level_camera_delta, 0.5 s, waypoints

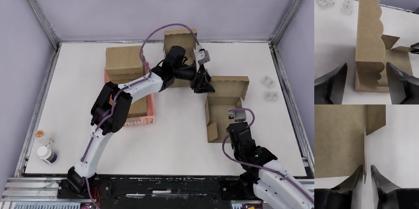R 317 903 375, 23 59 77, 94 -34 -1, 13. L 203 802 557, 98 19 -6, -1 -25 -97, 56. Camera 956, -2 87 50, 100 2 0

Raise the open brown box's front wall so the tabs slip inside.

R500497505497499500488 L500499501501501500467
